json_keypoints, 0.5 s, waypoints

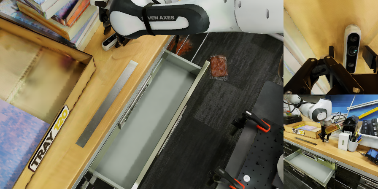R 695 -17 361, 17 15 -97, -94 31 -12, 50. Camera 316 446 1300, 20 -34 -92, -86 -51 0
{"arm": {"points": [674.4, -35.4, 477.7, 728.2, -27.7, 365.2, 662.2, -6.3, 356.8]}}

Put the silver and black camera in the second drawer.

{"arm": {"points": [674.8, -35.8, 477.7, 709.1, -21.9, 362.6, 681.1, -12.9, 359.2]}}
